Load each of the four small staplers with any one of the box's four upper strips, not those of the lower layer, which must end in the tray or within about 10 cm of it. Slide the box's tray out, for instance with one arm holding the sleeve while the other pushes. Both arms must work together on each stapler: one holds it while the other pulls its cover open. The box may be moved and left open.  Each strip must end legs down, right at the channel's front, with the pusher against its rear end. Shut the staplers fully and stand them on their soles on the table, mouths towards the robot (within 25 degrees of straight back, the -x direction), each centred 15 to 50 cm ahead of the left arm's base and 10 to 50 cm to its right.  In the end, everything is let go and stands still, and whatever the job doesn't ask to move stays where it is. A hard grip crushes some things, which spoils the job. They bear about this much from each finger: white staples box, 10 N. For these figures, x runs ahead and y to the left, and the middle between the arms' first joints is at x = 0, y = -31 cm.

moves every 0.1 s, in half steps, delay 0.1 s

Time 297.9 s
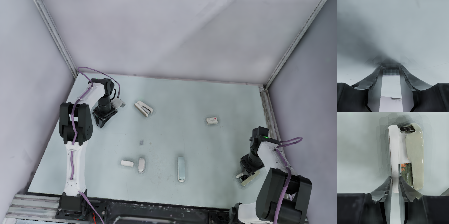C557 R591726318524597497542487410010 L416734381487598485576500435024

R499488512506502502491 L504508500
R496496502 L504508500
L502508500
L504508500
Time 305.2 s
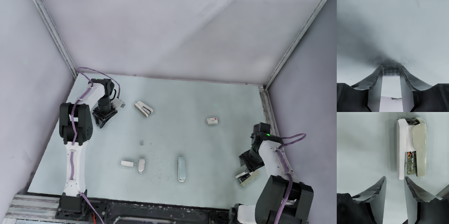C557 R590721321524597502542491410027 L416734381487598485576500435024

R501530486500494502500 L504506502
R504528492 L504506502
R504530494 L504508502
R502528494 L504508500
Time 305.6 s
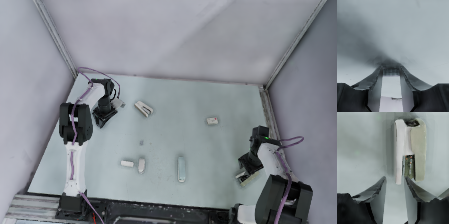C557 R590724320524597502543491410027 L416734381487598485576500435024

R502530492 L504506502
R501532490498498502500 L504508502
R501532490 L504508500
R499534486494500504500 L502508500
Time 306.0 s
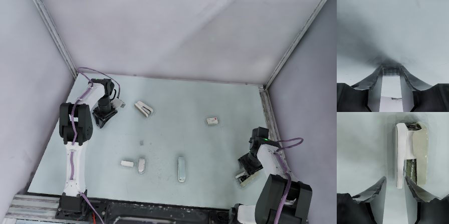C557 R590725320524597504543492410027 L416734381487598485576500435024

R499534484492500504500 L504508500
R499532482492500504500 L504508500
R499528484494500504500 L504508502
R499522486494498504500 L504506502
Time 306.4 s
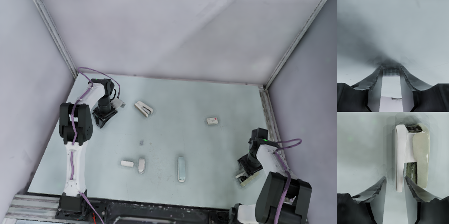C557 R590727320524597503543492410027 L416734381487598485576500435024

R499520486494498504500 L504508500
R497520486494498504500 L504506502
R497520486494498504500 L504508502
R497518486496498504500 L504508500
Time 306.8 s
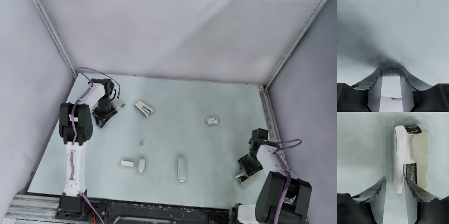C557 R591728319524597502543492410027 L416734381487598485576500435024

R497516488 L504508502
R497516488 L504508502
R497516488 L504506502
R497516488 L504506500
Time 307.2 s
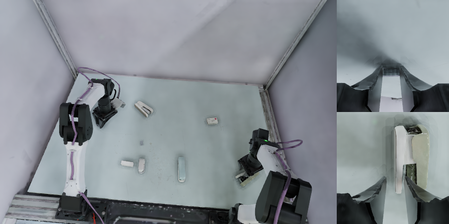C557 R591728319523597503543492410027 L416734381487598485576500435024

R497516488 L504506502
R497516488 L504506502
R497516488 L504508502
R497516488 L504508502
R497516488 L504508500
R497516488 L504506502
R497502490494500502500 L504508502
R496490492492498502500 L504506502
R499490488494500502500 L504508502
R501492484 L504508502
R503492486 L504508500
R501494488 L504508502
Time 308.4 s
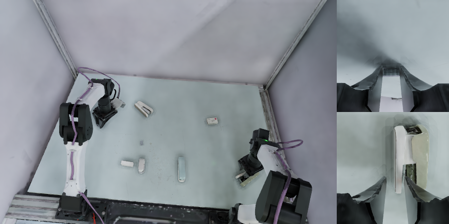C557 R591728319523597501543491410027 L416734381487598485576500435024

R500500496502498500500 L504508500
R498506502 L502506502
R498510500 L504508502
R498514500 L504508502
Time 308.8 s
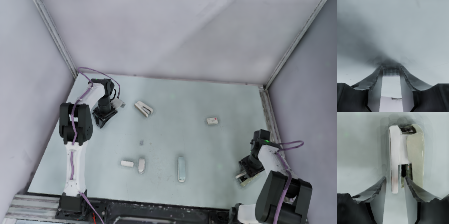C557 R591728318522597500543491410027 L416734381487598485576500435024

R498514498 L504508502
R496514496500498500500 L504506502
R496514496 L504506502
R496514496 L504506502
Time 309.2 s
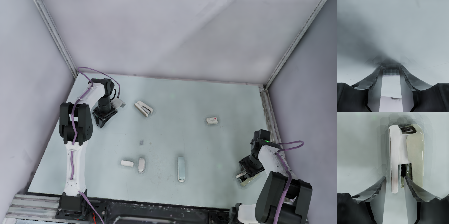C557 R591728318523597501543491410027 L416734381487598485576500435024

R498514496498500500473 L504508500
R498514496498498500473 L504508500
R496516500500500502482 L504508502
R494516500500500502491 L504508502
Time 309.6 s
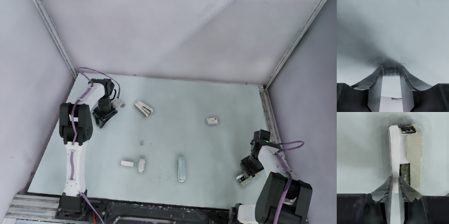C557 R591728317523597501544490411009 L416734381487598485576500435024

R494516500500500502491 L504508502
R494516500500500502491 L504506502
R491502490496500504491 L504506502
R489490483492500504491 L504508500
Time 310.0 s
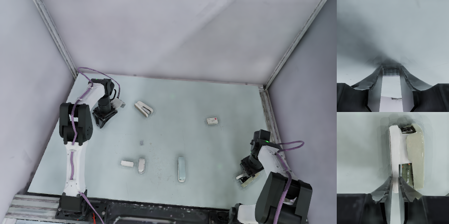C557 R591728317523597501544490411010 L416734381487598485576500435024

R491478490496500504491 L504506502
R494468500500500502491 L504506502
R496468502 L504508502
R499470510 L504506502
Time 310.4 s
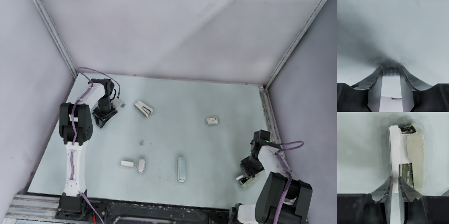C557 R591727316522597498544488411010 L416734381487598485576500435024

R499472514506500500491 L504508502
R499476514506500500491 L504508500
R499476512506500500491 L504508502
R501478514508500500491 L504508502
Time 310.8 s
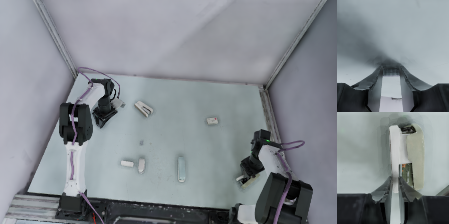C557 R591726316522597498544488411010 L416734381487598485576500435024

R501480512508500500491 L502506502
R498486508 L504508502
R496494504 L504508502
L504508502
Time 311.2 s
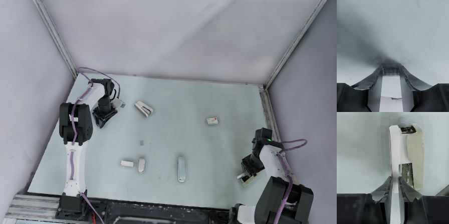C557 R591723317523597501544491411010 L416734381487598485576500435024

L504506502
L504506502
L504508502
L504506502
R502510504 L504508502
R504518508502502498491 L504508502
R504518508 L504508502
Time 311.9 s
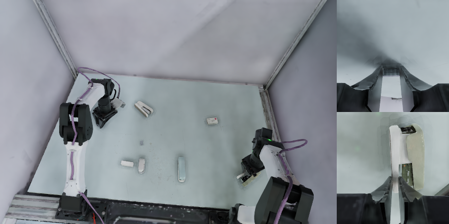C557 R591723317522597501544491411010 L416734381487598485576500435024

R502522506 L504508502
R502526500 L504506502
R500528496 L504508502
R497532490496502500491 L504508502
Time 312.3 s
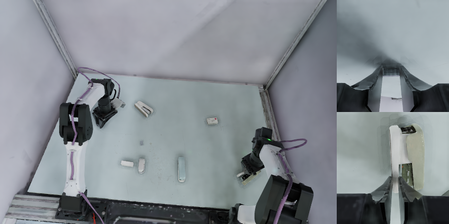C557 R591724319523597503544492410010 L416734381487598485576500435024

R497534486 L504508502
R497534484 L504506502
R497528486 L504506502
R497522488 L504508500
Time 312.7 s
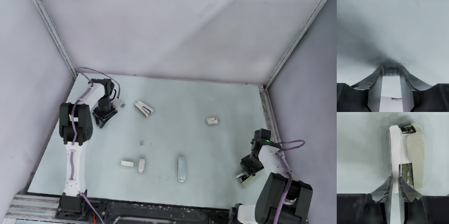C557 R591727318523597502544492411010 L416734381487598485576500435024

R500518492 L504506502
R499516490 L504508502
R497516488 L504508502
R497516488 L504506502
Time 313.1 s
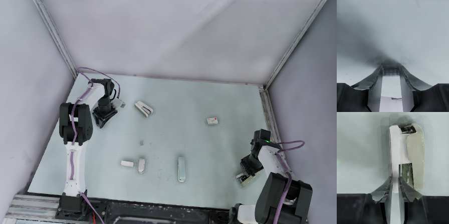C557 R591727319523597503544492410010 L416734381487598485576500435024

R497514490494502502518 L504506502
R497514488494502502518 L504506502
R497514490494502500517 L504508502
R497512484492500500500 L504506502
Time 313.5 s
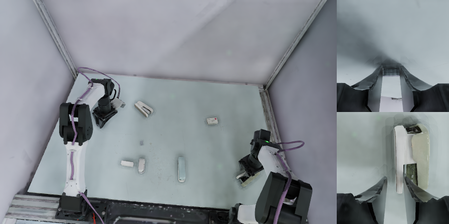C557 R591728319522597504543494410025 L416734381487598485576500435024

R499512482492500500500 L504508502
R501512482492500500500 L504508502
R499512482492500500500 L504508502
R497512482492498500500 L504508502
R497512482492498500500 L504506502
R497512482492498500500 L504506502
R497512482492498500500 L504506502
R499512482492498500500 L504508502
R499512482492498500500 L504508502
R499512482492498500500 L504506502
R497512482492498500500 L504508502
R497512482492498500500 L504506502
R497512482492498500500 L504508502
R497512482492498500500 L504506502
R499512482492498500500 L504506502
R499512482492498500500 L504508502
R497506478490498501500 L504506502
R495502474488498501500 L504506502
R493494472488498501500 L504508502
R490488470486498501500 L504508502
R493478472488498501500 L504506502
R493468474488498501500 L504508502
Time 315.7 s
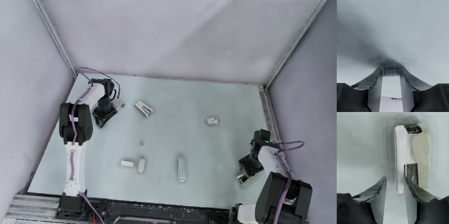C557 R591728319522598503543493410026 L416734381487598485576500435024

R493442488494498498500 L504508502
R498416506504500496500 L504506502
R501424518508500496500 L504508502
R501448514508502496500 L504508502
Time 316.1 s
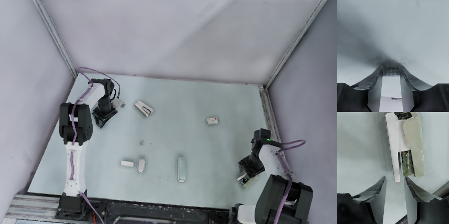C557 R589723316520598499543490410027 L416734381487598485576500435024

R498474502 L504508502
R498484498 L504508502
R500484500 L504508502
R500484502 L504506502
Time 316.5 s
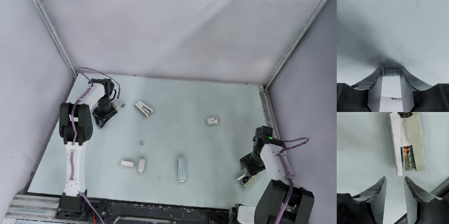C557 R589720317521598501542492410027 L416734381487598485576500435024

R502484502 L504508502
R502484502 L504508502
R502484504 L504508502
R502484506 L504508502
